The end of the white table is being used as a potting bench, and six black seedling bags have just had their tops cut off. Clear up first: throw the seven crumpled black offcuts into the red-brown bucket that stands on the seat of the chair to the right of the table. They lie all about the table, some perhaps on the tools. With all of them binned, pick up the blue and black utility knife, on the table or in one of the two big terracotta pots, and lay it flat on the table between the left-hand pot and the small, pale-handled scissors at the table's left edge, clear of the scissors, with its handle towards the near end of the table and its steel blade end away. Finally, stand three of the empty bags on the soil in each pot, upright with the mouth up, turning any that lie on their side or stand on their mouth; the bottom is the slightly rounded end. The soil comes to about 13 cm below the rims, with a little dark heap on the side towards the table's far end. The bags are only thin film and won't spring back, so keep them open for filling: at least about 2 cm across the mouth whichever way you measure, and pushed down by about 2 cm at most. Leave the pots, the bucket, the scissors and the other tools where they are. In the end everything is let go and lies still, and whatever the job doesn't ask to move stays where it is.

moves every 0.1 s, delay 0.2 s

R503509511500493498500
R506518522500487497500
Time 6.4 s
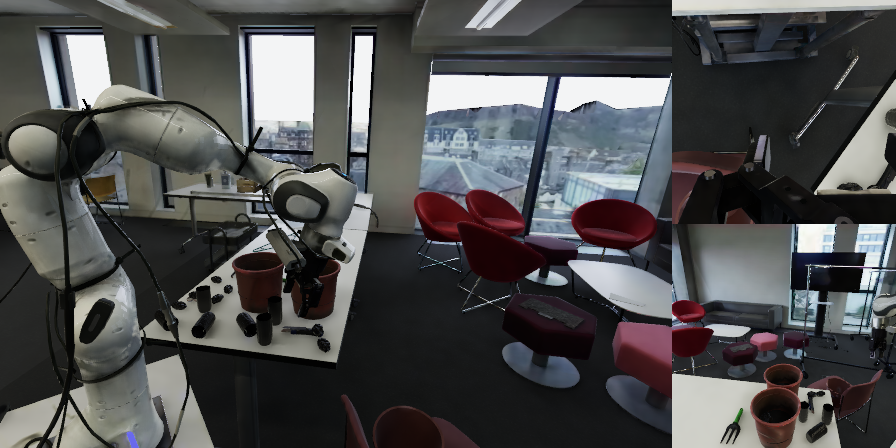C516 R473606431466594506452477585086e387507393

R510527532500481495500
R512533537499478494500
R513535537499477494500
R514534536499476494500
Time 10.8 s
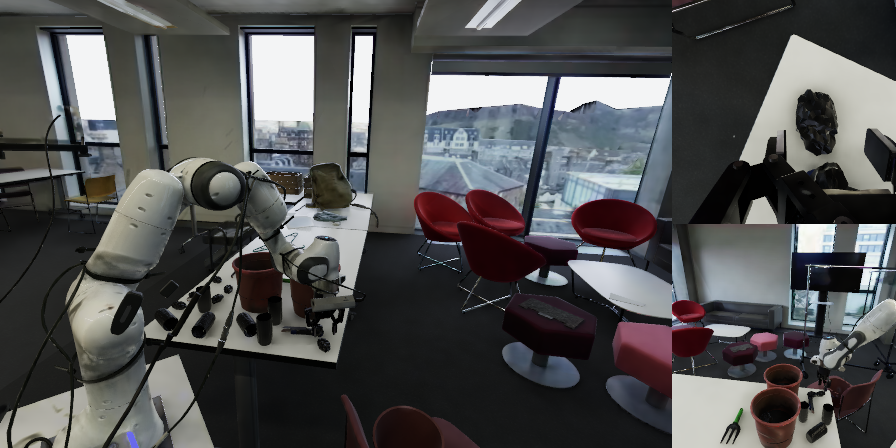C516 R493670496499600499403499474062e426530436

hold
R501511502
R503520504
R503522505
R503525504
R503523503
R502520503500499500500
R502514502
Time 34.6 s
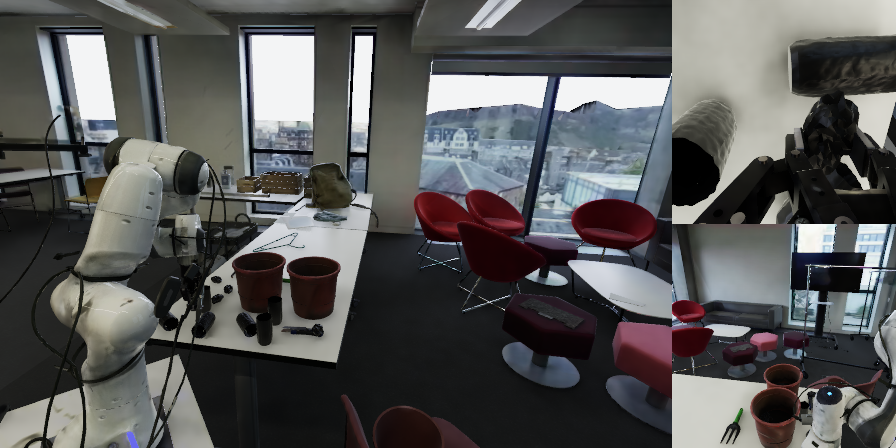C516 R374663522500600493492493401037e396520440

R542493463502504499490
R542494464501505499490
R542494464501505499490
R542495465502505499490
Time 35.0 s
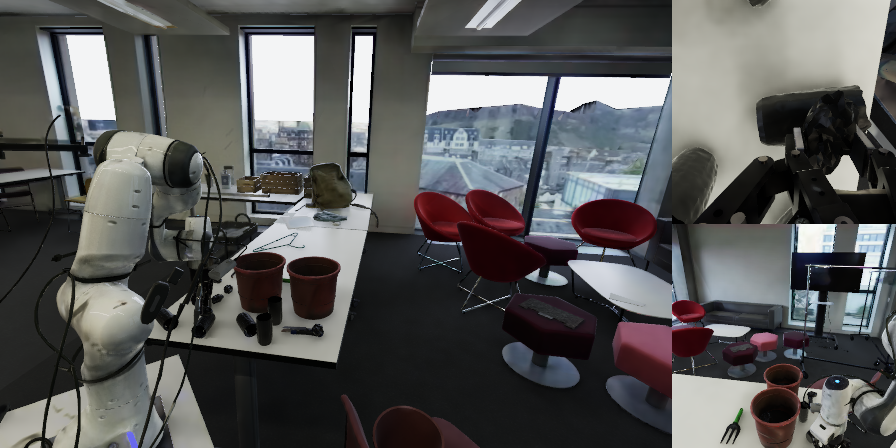C516 R385662514499600493487493401037e396516433

R542495465502504499490
R542495465502504499490
R543495466502504498490
R544496466502505498490
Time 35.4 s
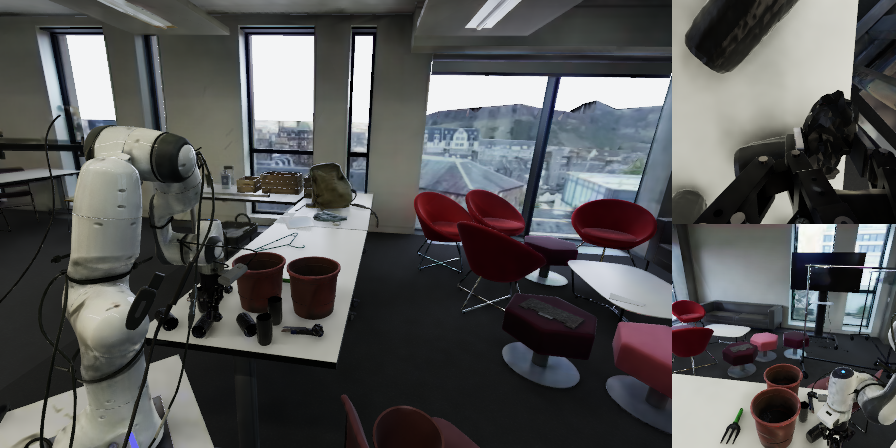C516 R396662506498600494482494402037e395513427

R544496466502505498490
R544497466502505498490
R544497467502505498490
R544497468502505498490
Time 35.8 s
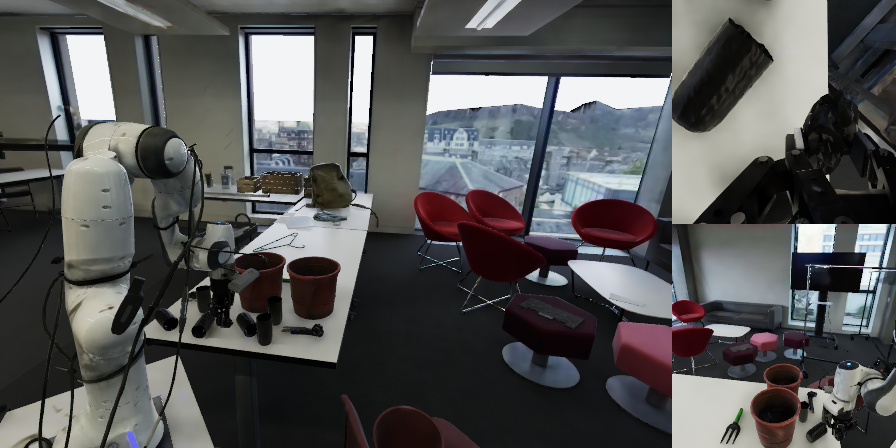C516 R410662496498600496475496403037e394511421

R544497469502505499490
R544498469501505499490
R545498471501505499490
R546499473501505499490
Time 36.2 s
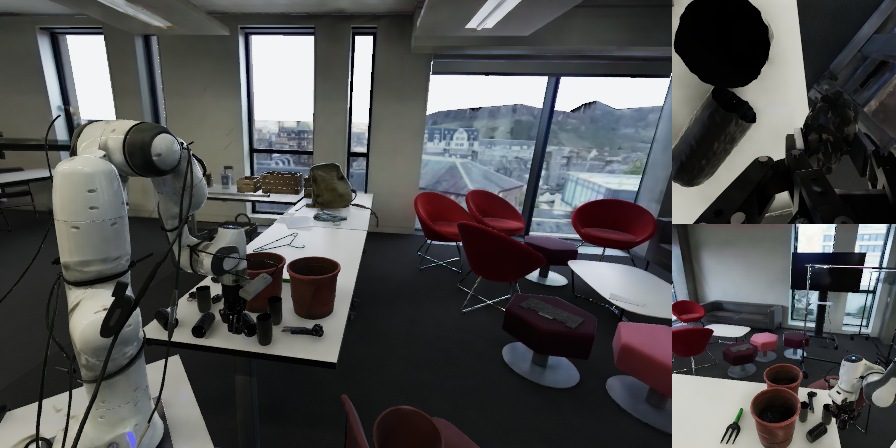C516 R421662489498600497470497405036e394510418

R545500474501505499490
R546501476501505499490
R546503478501505499490
R546505480500505499490
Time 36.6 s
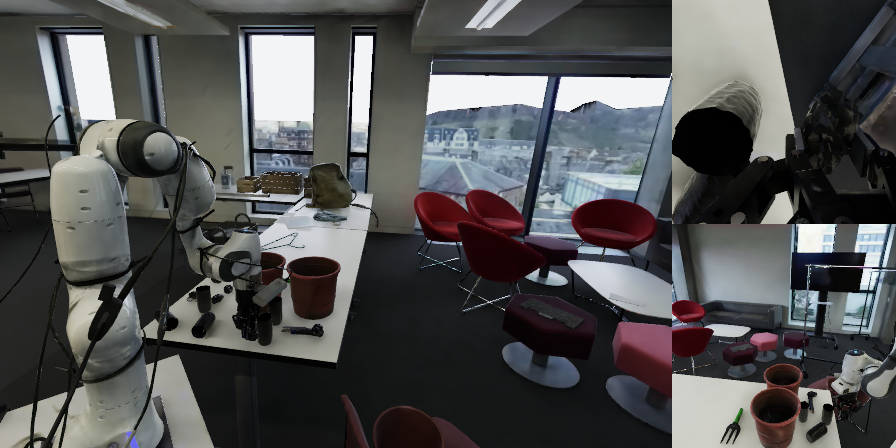C516 R435662482499600498464498407036e397510416

R547507483500505500490
R549509486499505500490
R550510488499505501490
R551511489499504501490
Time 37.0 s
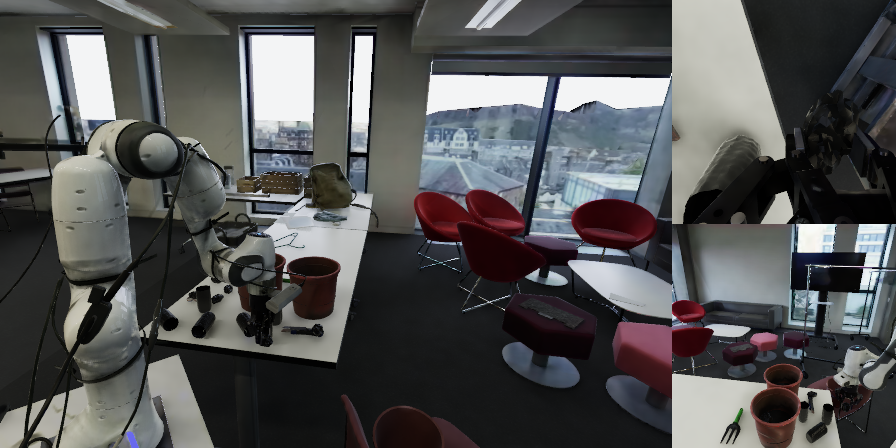C516 R448663476500600498457499410036e401511415

R551512489499504501490
R551512489499504501490
R551512489499505501490
R551511489498505502490
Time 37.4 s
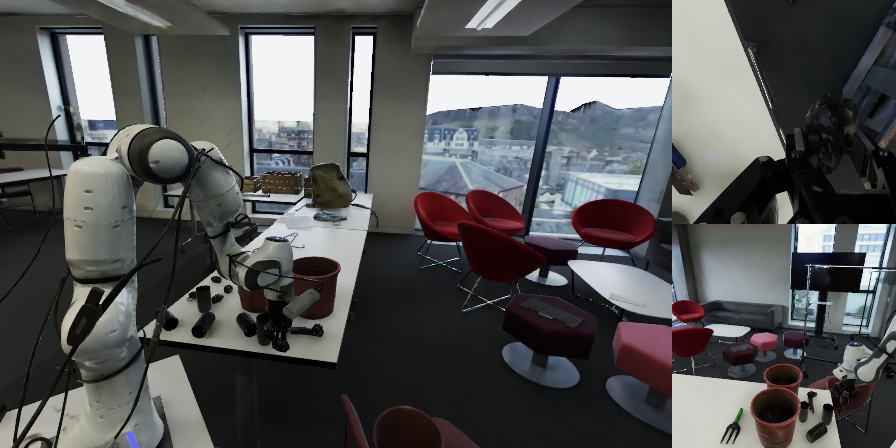C516 R462665472500600499452499412036e409513416

R551511488498504502490
R551511488498504502490
R551512487497504502490
R551512487497504502490
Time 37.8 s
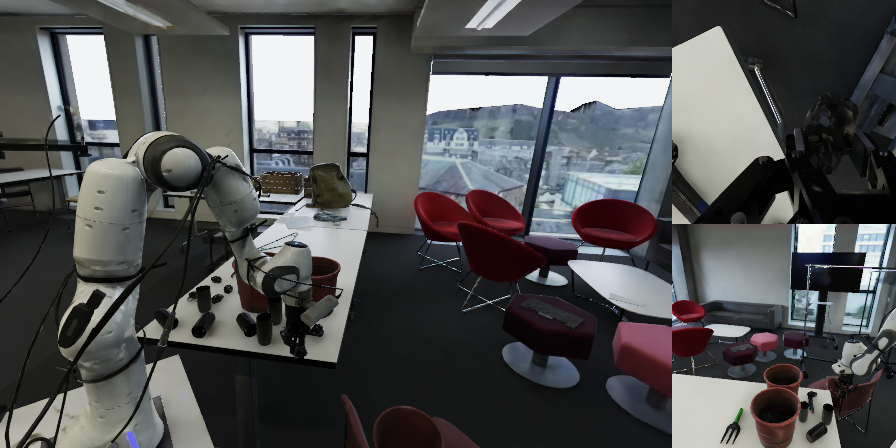C516 R477667469500600500446500416036e417516417

R551512487497504502490
R551512487497505502490
R551512487497505502490
R551512487498504503490
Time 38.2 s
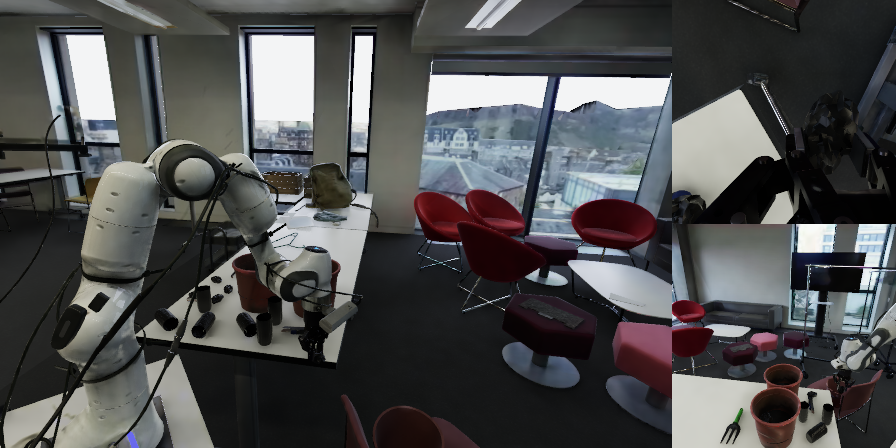C516 R491669465500600499441499420036e424521417

R551512486498504503490
R551513486498504503490
R550515486498505502490
R550516487498505502490
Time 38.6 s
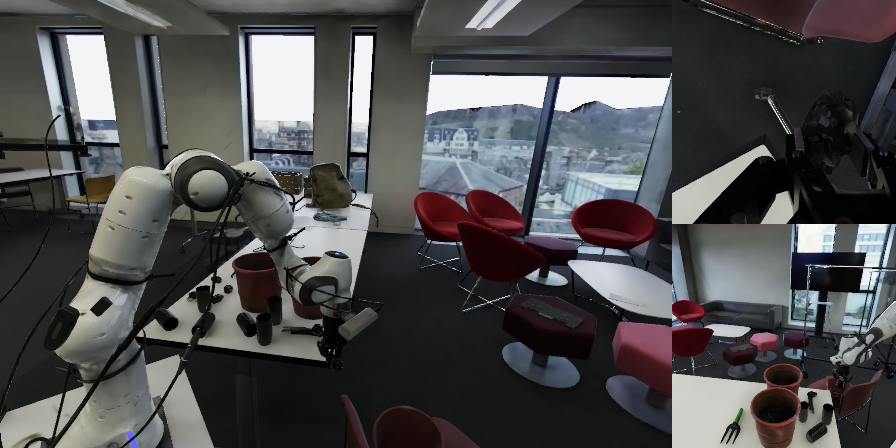C516 R507671461499600499435499424036e433526417

R549517487498505502490
R548519485499505502490
R547521484499505502490
R546523483499505503490
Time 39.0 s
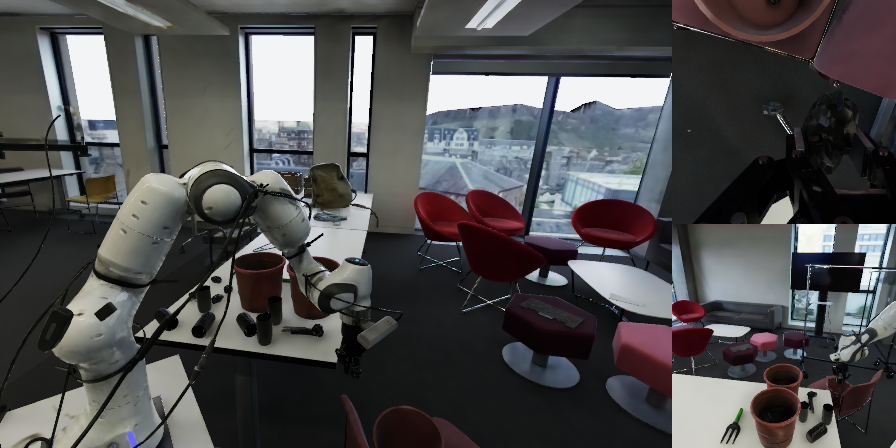C516 R519674457500600498431499428036e439532417

R545525483499505503490
R545526484500505502490
R545527485500505502490
R544528485500505502490
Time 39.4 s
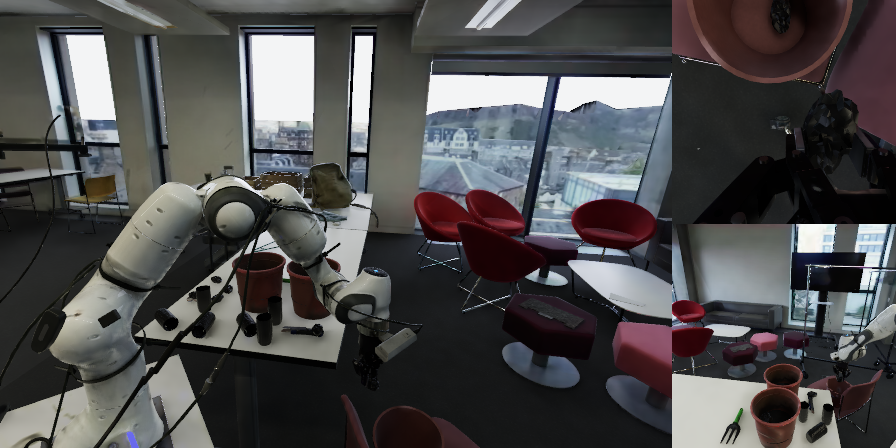C516 R531680452500600498427499432036e447540417

R544529484500505502490
R543530484500505502490
R542532485500505502490
R541534485501505502490
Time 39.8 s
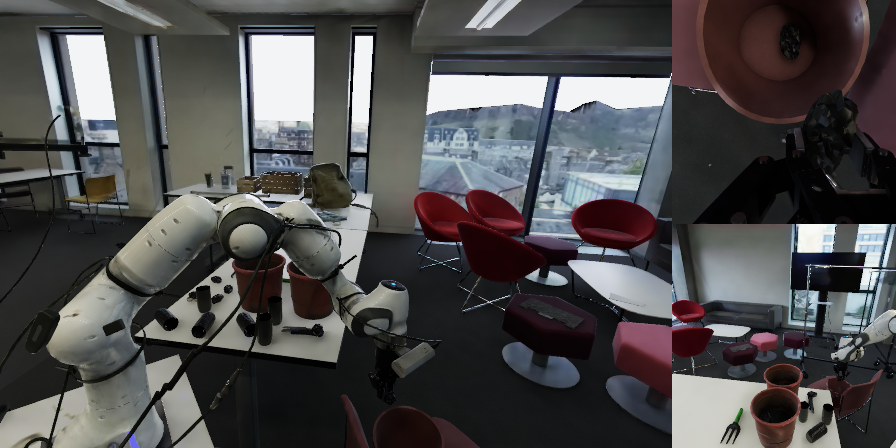C516 R543687446500600498423499437036e454550416

R539534487501504502490
R530527491500503502490
R523527494
R516526497
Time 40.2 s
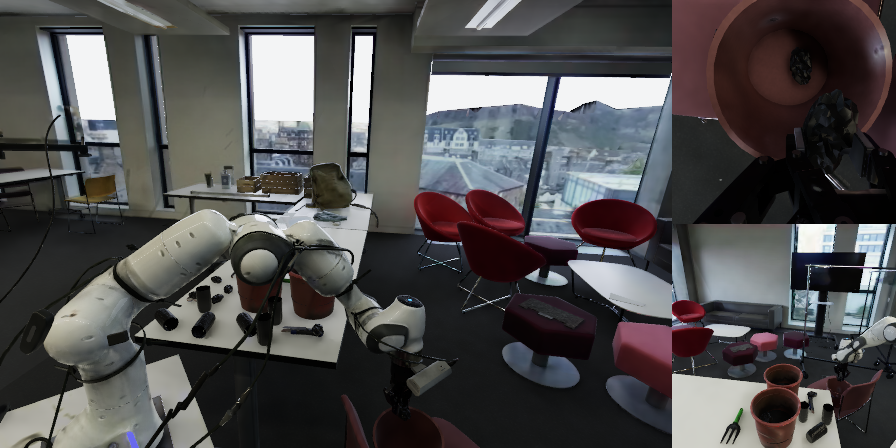C516 R553696441500600499419500441036e459561414

R513525499500501501490
R510523498
R509519497
R509516497
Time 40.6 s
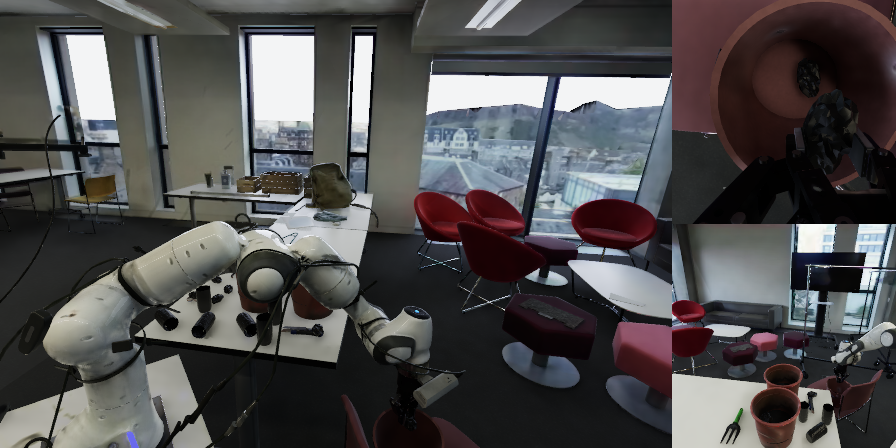C516 R556703441500600499419499442036e462569414

R509513498
R508512498
R507511498
R505510498500500502528
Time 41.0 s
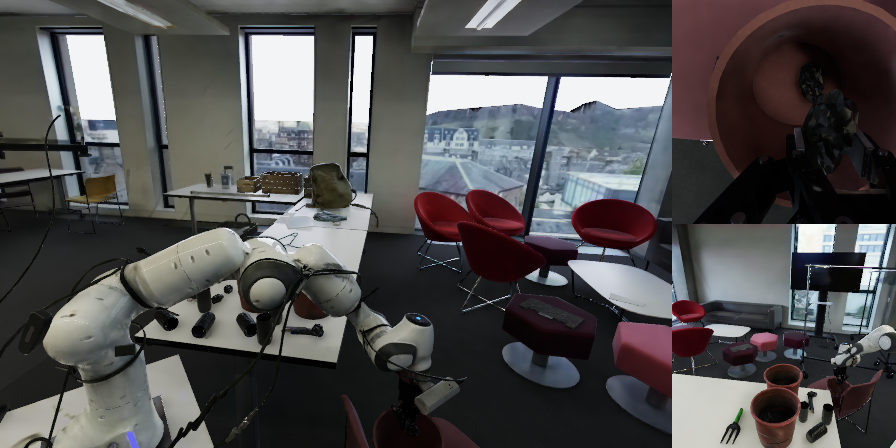C516 R557707440500600499418500442036e463573414

R504510498500500502529
R503507498500500502529
R502505498500500502521
R502503498500500502511
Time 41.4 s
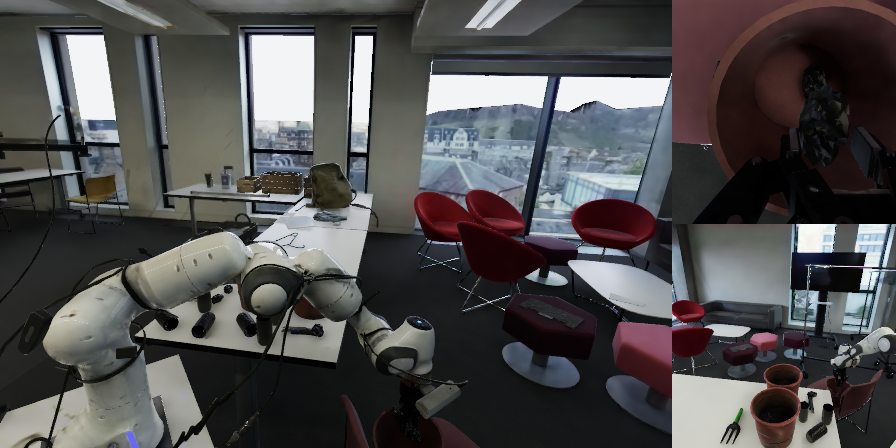C516 R558709440501600499418500442053e463576414

R502501498
R501501498
R501501498
R501502498
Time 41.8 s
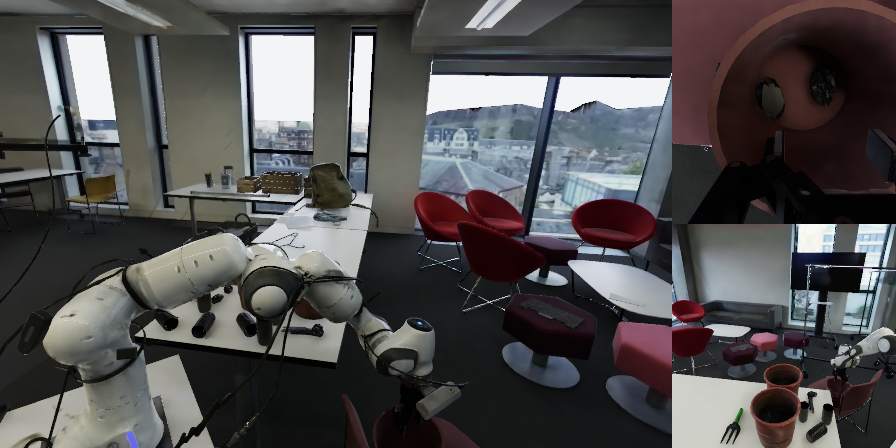C516 R558709440500600499418500443064e463577414

R501502499
hold
hold
hold
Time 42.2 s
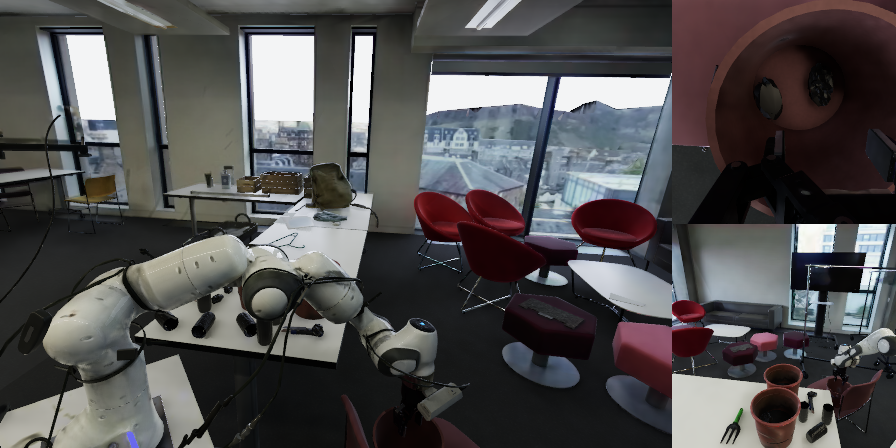C516 R558710440499600499418499442064e463578414

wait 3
R494479504500501500500
R488460509500502500500
R473448520500506500500
R456443529500509500500
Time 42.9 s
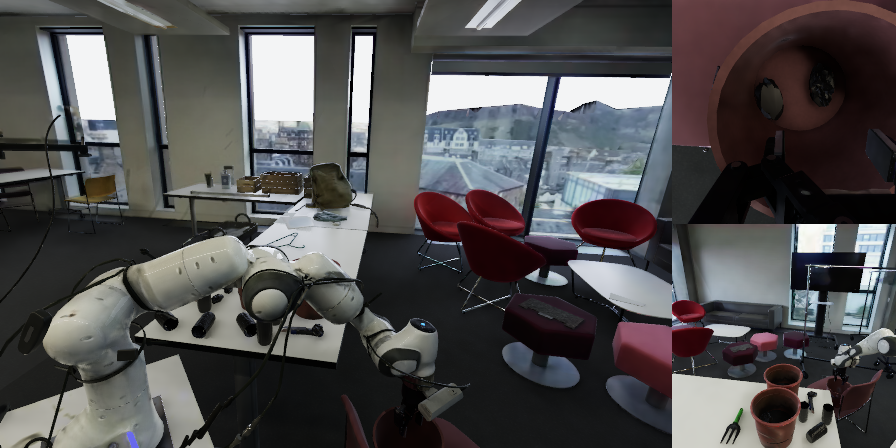C516 R559708440500600500418499442064e463575415

R446450532499511501500
R442459530499512500500
R445467525499512499500
R448473520499512499500
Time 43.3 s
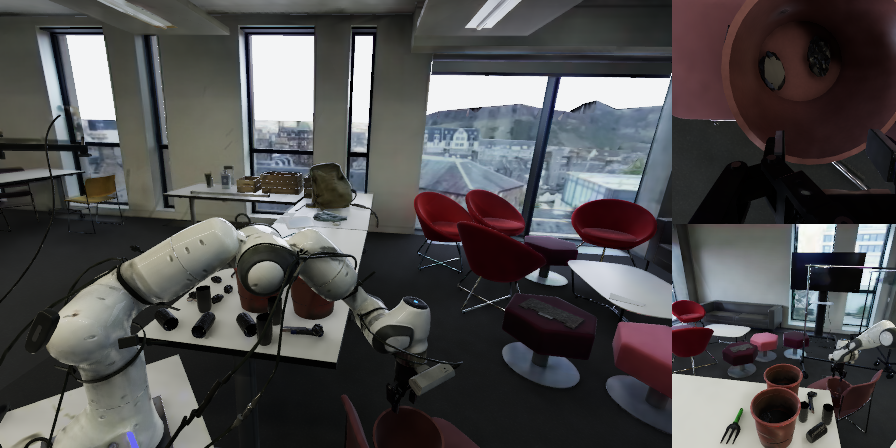C516 R551694451498600500415499448064e459563418

R450474518499512498500
R452474518499512498500
R452474519499512497500
R452474520500512497500
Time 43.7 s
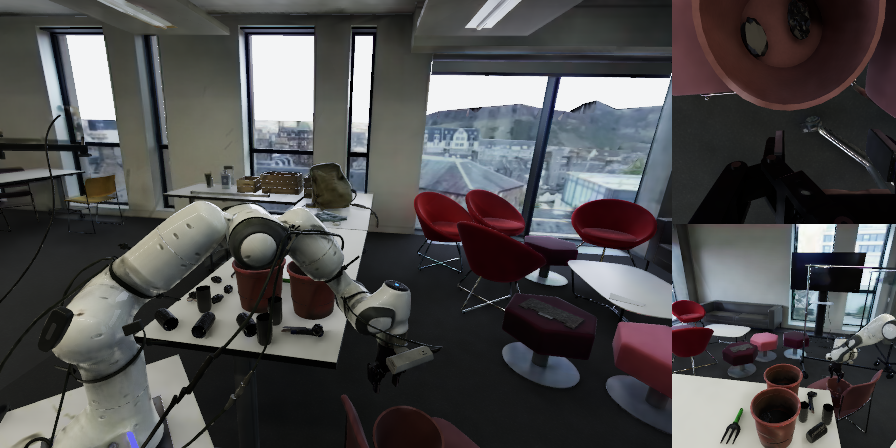C516 R539688459497600500410498456064e452552422

R452475520500512497500
R452475520500512498500
R452475520499511498500
R453476520499511497500
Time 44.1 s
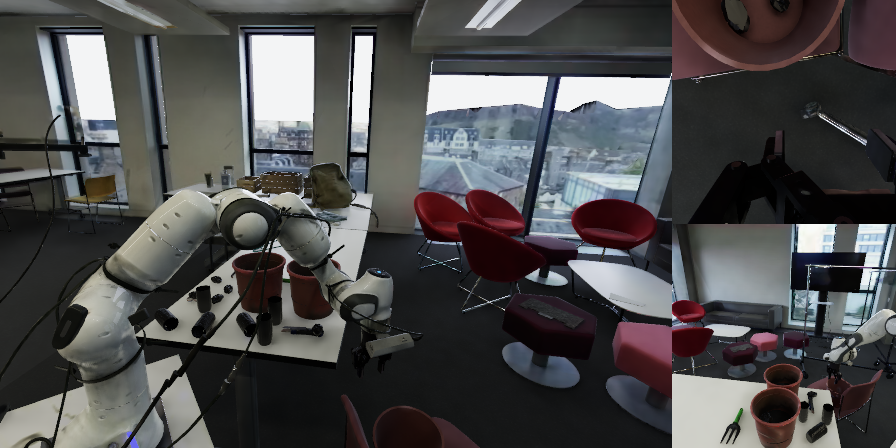C516 R527683468498600501407498464064e446544426

R453477521500511497500
R453478521500512497500
R453478520500512497500
R454479520500512497500
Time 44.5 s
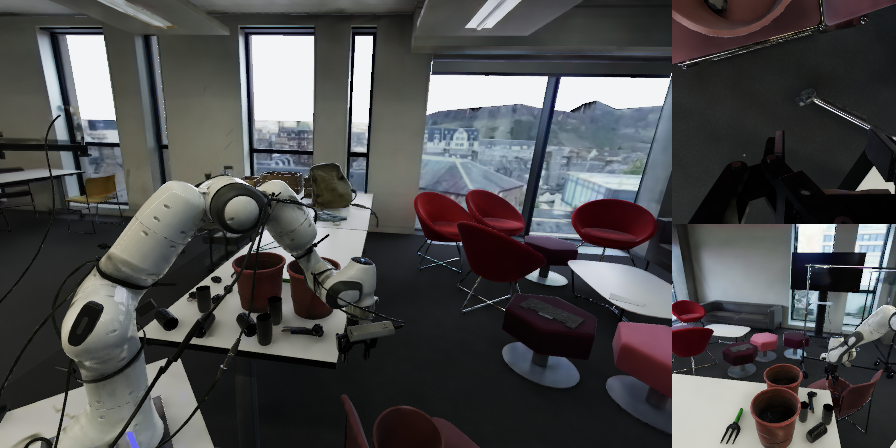C516 R516678477498600501404498472064e439537429

R454479520500511496500
R455480520500511496500
R455480520501511497500
R455480520501511497500
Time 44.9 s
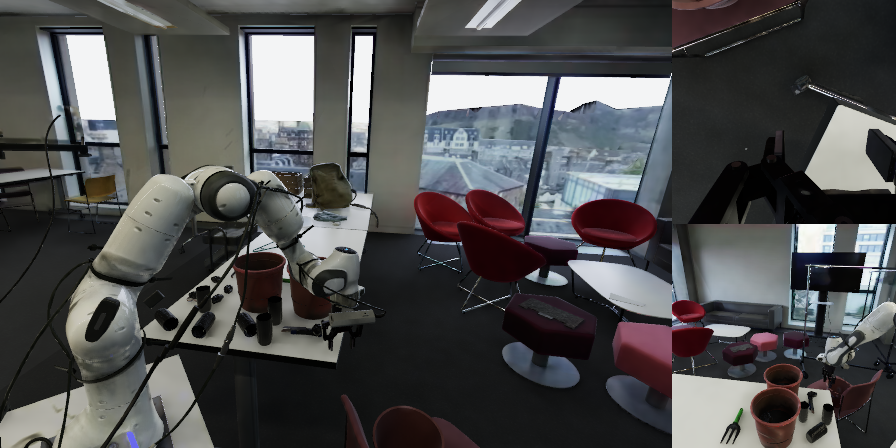C516 R504673485498600500402499480064e432532431

R456481519501511497500
R455481519501511497500
R455481519501511497500
R455481519501511497500
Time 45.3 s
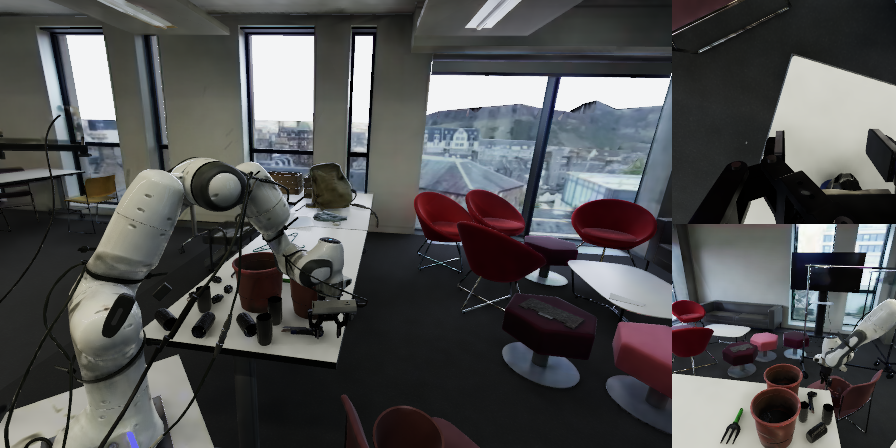C516 R491668495499600501401499489064e424528434

R455481518501511497500
R456482517501511497500
R456482516500511497500
R455483515500511497500
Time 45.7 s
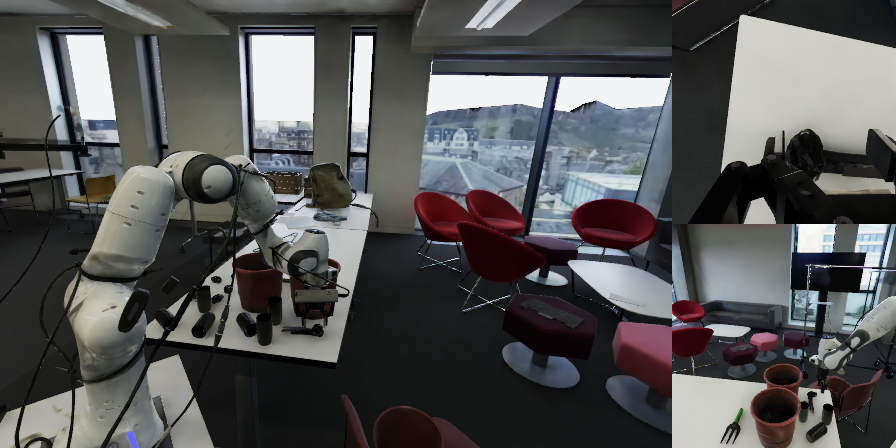C516 R481664503500600502400500497064e419525435

R455483514500510497500
R455483513500510497500
R454484510500509497500
R453484508499509497500
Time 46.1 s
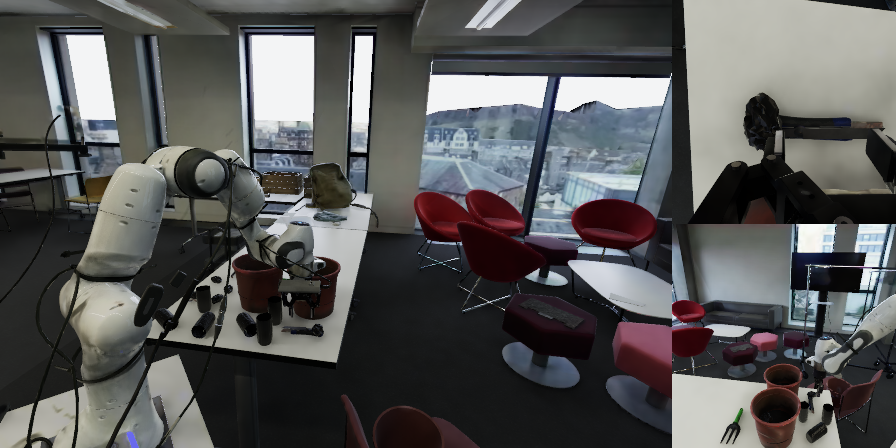C516 R469661512500600503400500505064e413523436

R453485506499509497500
R451487504499508497500
R450488502499508497500
R450489500499508497500
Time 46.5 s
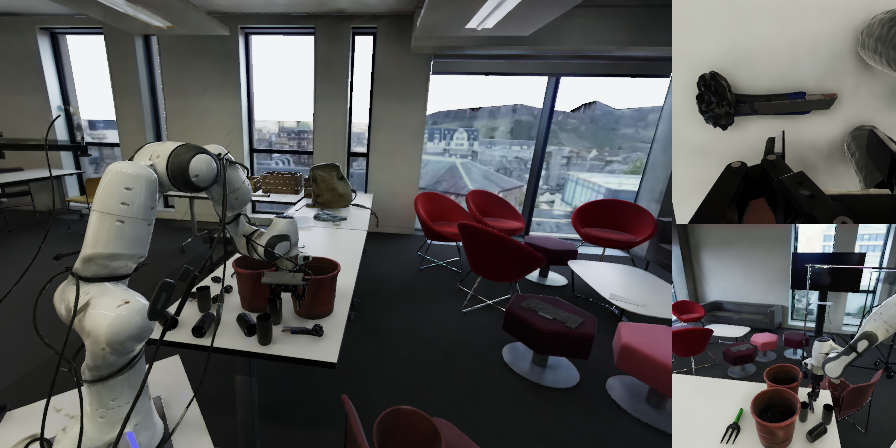C516 R454657519502600504401501513064e406520436

R449489500499507497500
R449490500500507497500
R449490500500507497500
R449491500500507497500
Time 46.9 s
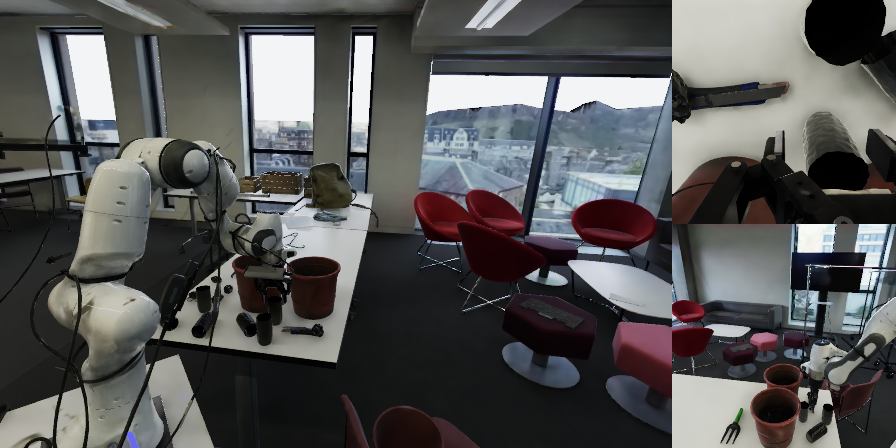C516 R442655523503600504402502518064e401519435

R449491500500507497500
R450492501500507497500
R450493501500507497500
R451493502500507497500
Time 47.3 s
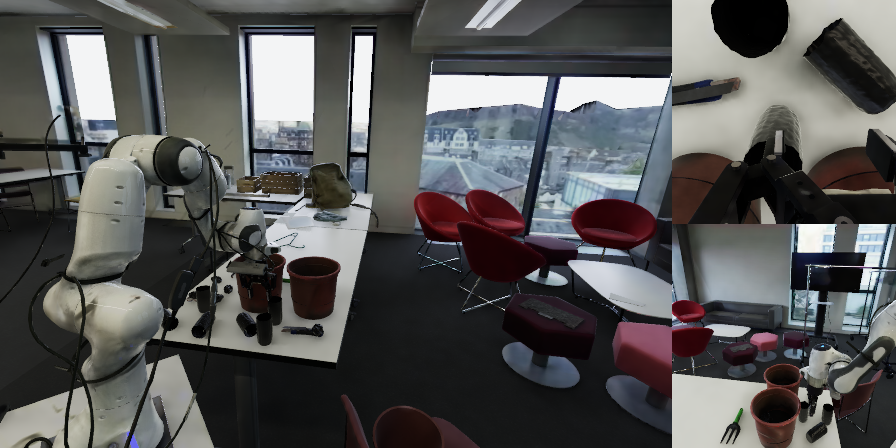C516 R428653527504600504403503523064e397518435

R452493502500507497500
R452493504500507497500
R453493506499507497500
R455493509499507496500
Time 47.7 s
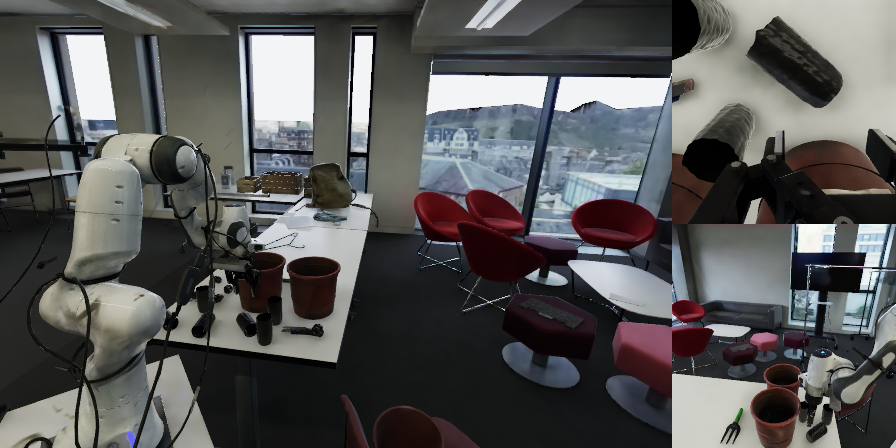C516 R413652531505600505404503528064e393517435

R456494512499507496500
R457496515499506496500
R458499518499506497500
R460501522499506497500
